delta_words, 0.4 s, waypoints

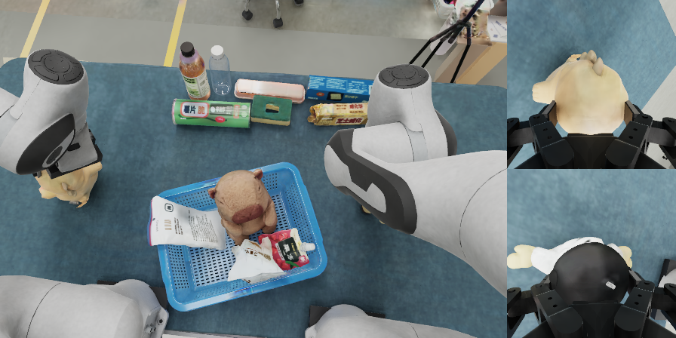R 275 766 217, 17 95 -26, 14 -29 -95, 72. L -416 722 261, -43 89 -13, -73 -43 -54, 72. Camera 906, 0 94 33, 100 0 0

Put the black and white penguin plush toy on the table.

R right 1 down 3 away 4 tipaway 1 tipright 1 close 40 L left 3 down 8 away 2 tipaway 2 ccw 1 close 39
